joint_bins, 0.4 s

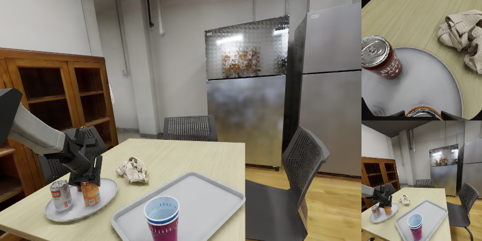R joints 19 122 80 -6 0 0, 487 168 74, 64 22 -74, 33 -94 0, 55. Camera -31 -349 452, 94 24 -23, 23 -97 -8

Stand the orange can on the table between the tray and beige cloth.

125 117 153 90 125 126 155
